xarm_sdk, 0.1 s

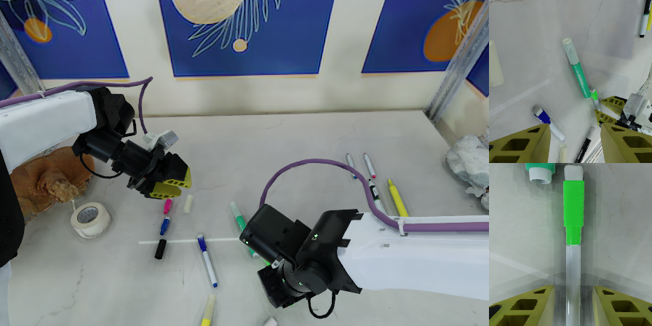R 237 -40 13, 23 9 -97, 39 -92 1, 26. L 403 150 107, -10 -74 -67, -7 -67 74, 34. Camera 40 38 560, 68 -3 -73, -4 -100 0
right.set_servo_cartesian([237.5, -40.1, 13.0, 179.5, -14.1, 23.3])
right.set_gripper_position(234)
left.set_servo_cartesian([402.5, 150.1, 107.3, 132.1, 0.9, -6.9])
left.set_gripper_position(308)

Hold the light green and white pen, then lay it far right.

right.set_servo_cartesian([238.4, -39.1, 13.2, 179.6, -14.1, 23.3])
right.set_gripper_position(0)
left.set_servo_cartesian([402.5, 150.1, 107.3, 132.1, 0.9, -7.0])
left.set_gripper_position(315)
